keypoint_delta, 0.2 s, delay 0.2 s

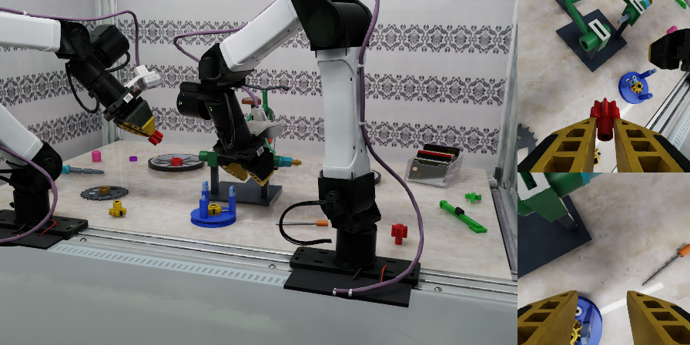R -10 315 1106, 31 88 35, 75 0 -66, 43. L -224 235 1170, 66 74 10, 49 -32 -81, 13. Camera 398, 0 27 96, 100 -1 0

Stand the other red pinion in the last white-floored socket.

R625460497533507470492507450 L644484507368567466389551451
